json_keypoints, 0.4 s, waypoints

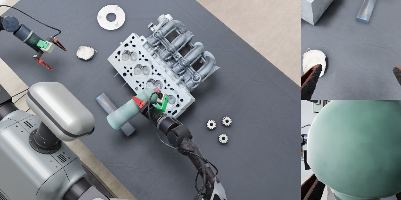R 357 -69 219, 5 87 -48, 16 -48 -86, 70. L 274 349 131, 17 -73 -66, -97 -23 0, 94. Camera 153 -307 1424, 20 18 -96, 69 -73 1
{"right": {"points": [351.1, -173.4, 277.0, 349.3, -46.7, 257.7, 364.1, -90.3, 180.3]}, "left": {"points": [253.8, 436.2, 209.9, 218.8, 335.5, 130.6, 330.1, 361.6, 130.7]}}

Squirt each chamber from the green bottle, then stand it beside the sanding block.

{"right": {"points": [373.2, -208.3, 261.1, 365.0, -87.7, 241.2, 352.4, -106.1, 196.7]}, "left": {"points": [254.3, 435.9, 210.6, 219.3, 335.1, 131.2, 331.0, 361.6, 131.4]}}
